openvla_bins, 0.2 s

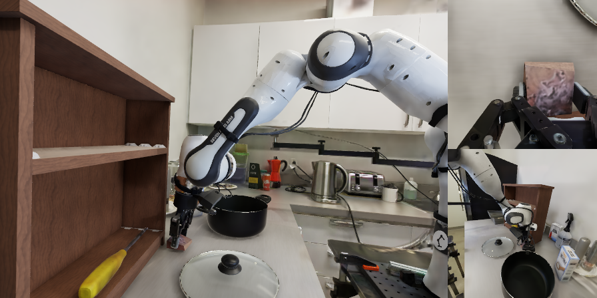R -145 294 691, -18 98 7, -21 3 -98, 60. Camera 354, 5 -100 -4

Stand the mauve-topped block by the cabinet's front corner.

128 129 128 128 128 128 56
